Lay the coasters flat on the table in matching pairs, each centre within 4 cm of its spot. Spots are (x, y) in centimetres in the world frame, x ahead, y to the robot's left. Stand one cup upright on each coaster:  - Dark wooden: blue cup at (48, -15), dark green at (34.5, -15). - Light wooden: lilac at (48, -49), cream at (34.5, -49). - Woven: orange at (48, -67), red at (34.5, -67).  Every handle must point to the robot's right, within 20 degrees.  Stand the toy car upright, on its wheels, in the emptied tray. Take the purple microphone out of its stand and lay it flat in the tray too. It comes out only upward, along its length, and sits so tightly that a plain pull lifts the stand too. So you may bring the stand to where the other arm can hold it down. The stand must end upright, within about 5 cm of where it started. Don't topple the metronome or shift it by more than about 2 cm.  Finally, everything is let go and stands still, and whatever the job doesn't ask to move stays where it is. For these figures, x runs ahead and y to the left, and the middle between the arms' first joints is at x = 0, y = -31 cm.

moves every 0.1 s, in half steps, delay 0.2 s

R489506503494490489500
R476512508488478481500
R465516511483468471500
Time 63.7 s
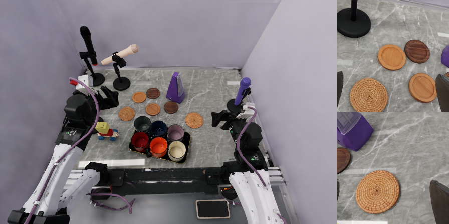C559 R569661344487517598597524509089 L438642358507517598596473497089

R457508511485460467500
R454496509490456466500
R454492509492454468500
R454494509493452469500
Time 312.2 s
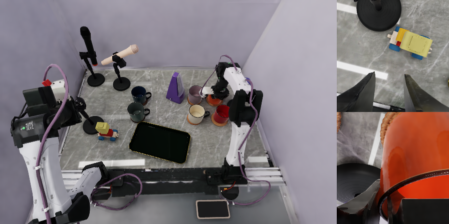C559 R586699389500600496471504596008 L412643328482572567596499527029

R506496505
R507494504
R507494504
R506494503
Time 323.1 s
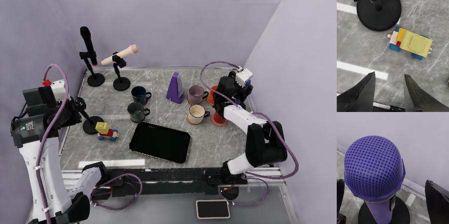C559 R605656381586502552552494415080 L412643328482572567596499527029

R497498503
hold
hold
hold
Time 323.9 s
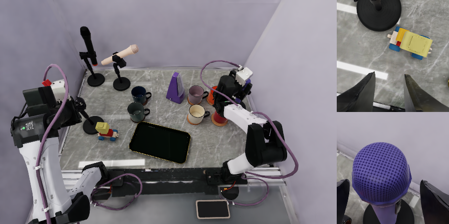C559 R604655383585502553553495416049 L412643328482572567596499527029

R499502499500500500460
R500500500500500500460
R499500499
R499500499
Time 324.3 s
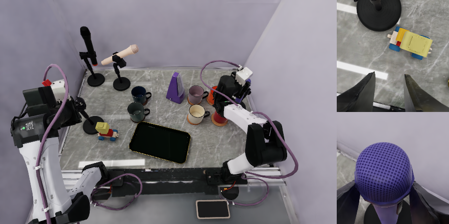C559 R604655383585502553553495415049 L412643328482572567596499527029

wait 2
R500492500
R500482500
R507468496
R512454493
R518440490
R524428484
R521430481
R519432480508504500490
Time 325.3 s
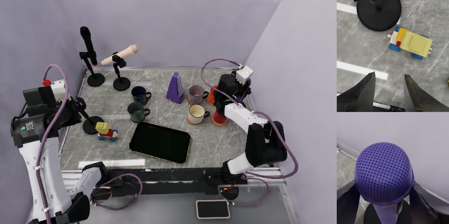C559 R605654384584504555555492417049 L412643328482572567596499527029

R514436483511504500490
R511436485514504500490
R511436485514504500490
R511436485514504500490
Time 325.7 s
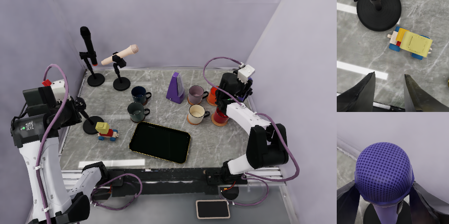C559 R606654383584505555555490417049 L412643328482572567596499527029

R509438487516504501490
R507442490517504499490
R503454497518504501490
R500470500516502501490
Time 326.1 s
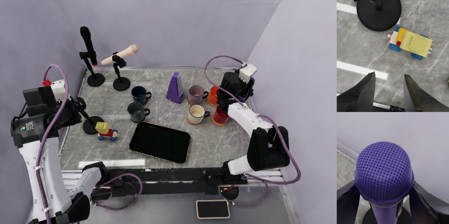C559 R607650381584505554554489417049 L412643328482572567596499527029

R500486503510502501490
R497494503507502501490
R497498503
R496500504
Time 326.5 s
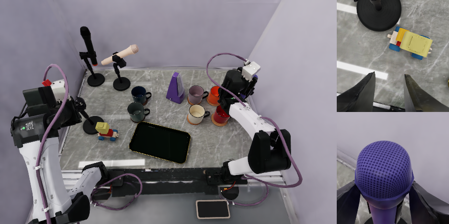C559 R607646381585502553553493416049 L412643328482572567596499527029

R497502506
R497504506
R497504506
R497506506
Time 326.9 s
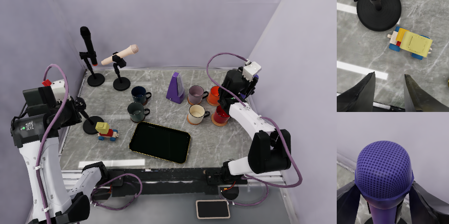C559 R608645380585501552552495415049 L412643328482572567596499527029

R497506506
R499508504
R499508504
R513510515
R528512526
R541522535
R549530538
R535534527
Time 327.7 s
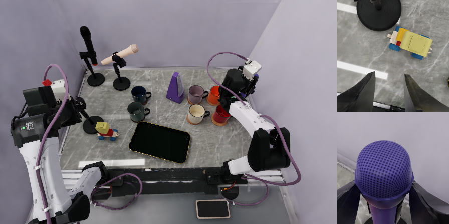C559 R610647383585502552552494415049 L412643328482572567596499527029

R516532518
R489522506503494500490
R473518494504494498490
R463526487
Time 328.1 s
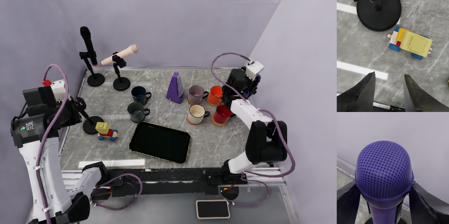C559 R615650386586502551551494414049 L412643328482572567596499527029

R461534480
R464532480
R479526478
R485528478
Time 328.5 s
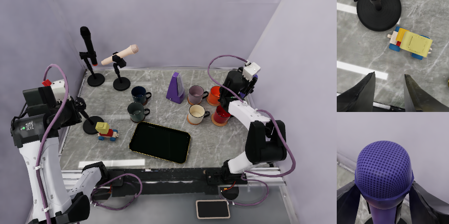C559 R610651386585501553553496415049 L412643328482572567596499527029

R485532478494502500490
R481534477494500500490
R478536477492500500490
R477538478492498500490
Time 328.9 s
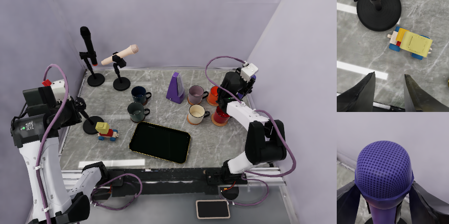C559 R608651385585500552552498415049 L412643328482572567596499527029

R481538479490498499490
R485536481490498499490
R490536482489498500490
R492536485489496500490
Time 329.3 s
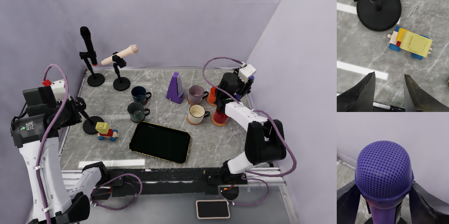C559 R606651384586499551551499414049 L412643328482572567596499527029

R492536485489496500490
R492536485489496500490
R494536486487496499490
R495534490487498499490
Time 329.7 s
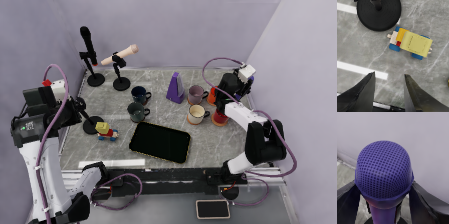C559 R606651384586499552552500414049 L412643328482572567596499527029

R498532496487500499490
R501530499487500499490
R501528499487500499490
R501528499487500499490
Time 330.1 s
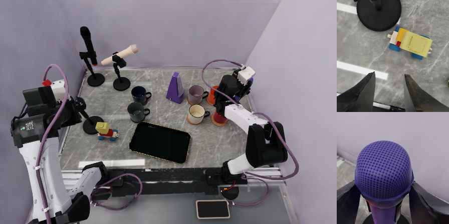C559 R605652383585499553553500415049 L412643328482572567596499527029

R501528499487500499490
R503528500487500499490
R491526497489500498490
R481524496489500498490
R481524496489500498490
R480522498489502498490
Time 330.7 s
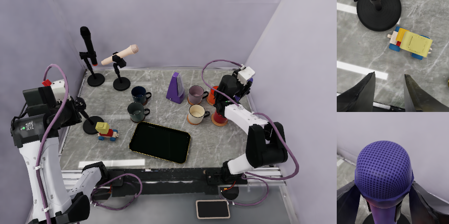C559 R604652382585500553553500415049 L412643328482572567596499527029

R486518498491504497490
R483516498493504499490
R489514498493506499490
R489512498496506499490
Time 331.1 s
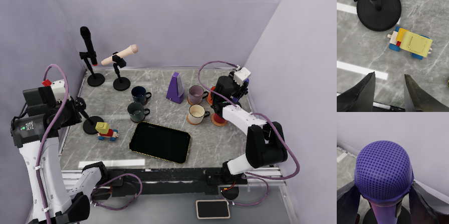C559 R600654382583501555555497417048 L412643328482572567596499527029

R490510496497508500490
R490508496499508499490
R494506497499508499490
R500504497500508500490
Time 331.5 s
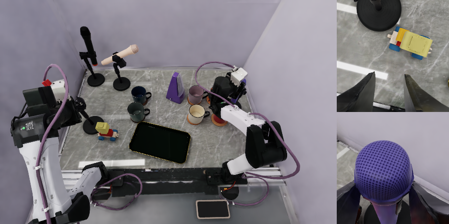C559 R597655382583502556556495417048 L412643328482572567596499527029

R503504497500510500490
R501504499500508500490
R501504499500508500490
R501502499500508500490
R503502500500508500490
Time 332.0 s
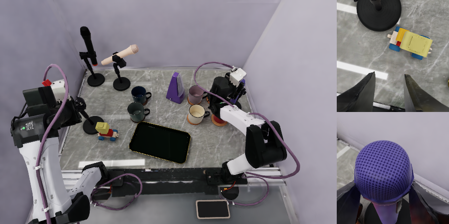C559 R597655382583502556556495417048 L412643328482572567596499527029

R503502500499506499490
hold
hold
hold
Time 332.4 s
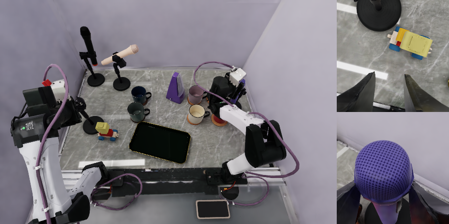C559 R597655382584501554554496416048 L412643328482572567596499527029

hold
hold
hold
R503500500499502499519
R503498500499502499519
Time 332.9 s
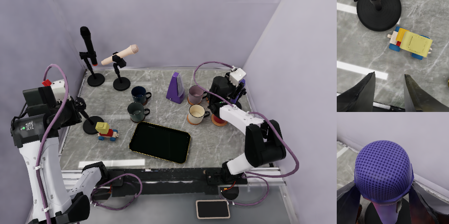C559 R597655382584501554554496416048 L412643328482572567596499527029

R501498501499502499518
R500490500
R503482506
R507478510
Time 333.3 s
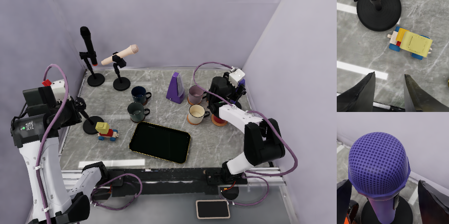C559 R597657381586502552552494415066 L412643328482572567596499527029

R509478511
R510476515
R512474519503496500500
R512474519504496501500
R510470518506494500500
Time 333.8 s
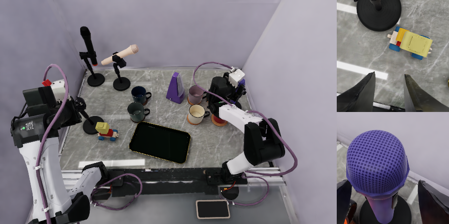C559 R598658381586502551551493414066 L412643328482572567596499527029

R506470517507492501500
R505470515507492501500
R503470514507494501500
R503470514507494501500
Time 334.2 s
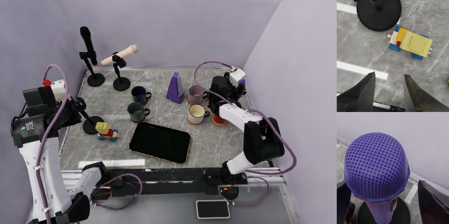C559 R599658382586503551551492414066 L412643328482572567596499527029

R503470511506494500500
R502476507504496498500
R500482503
R500484500
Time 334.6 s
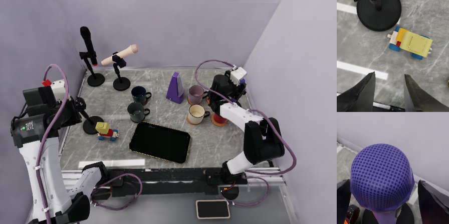C559 R599656384585503553553494415066 L412643328482572567596499527029

R500486500
R500488497
R500492497
R500494497
